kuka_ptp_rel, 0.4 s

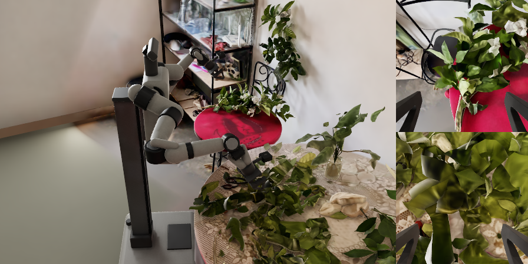R joints 25 85 46 -122 65 64 -28, 468 -407 189, 44 17 -88, 37 -93 0, 89. L joints 17 41 63 -134 73 90 19, 397 498 254, 63 30 -72, 34 -93 -9, 89. Torso joints 694. Base. Camera 167 -1583 1256, 4 82 -56, 100 -5 0

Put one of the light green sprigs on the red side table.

R: GRIP(88.8)
SET_base({forward 19.4, left -4.7, turn_left 0.49})
